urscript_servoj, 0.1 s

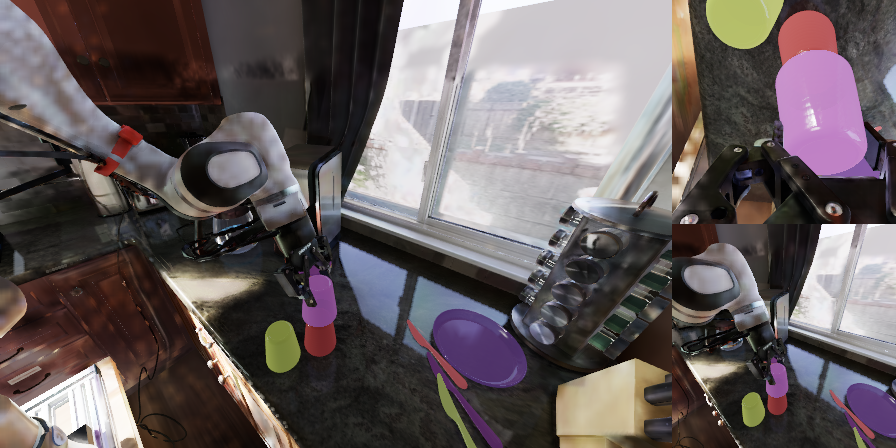R joints -45 -16 32 -145 -21 141 80, 454 -171 162, 8 -40 -91, 98 21 -1, 63. Camera 218 -415 504, 67 57 -48, 65 -76 0
servoj([-0.7857, -0.2810, 0.5531, -2.5333, -0.3736, 2.4583, 1.3897])
rq_move(73)

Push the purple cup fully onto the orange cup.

servoj([-0.8138, -0.2408, 0.5795, -2.5533, -0.4313, 2.5082, 1.4488])
rq_move(187)
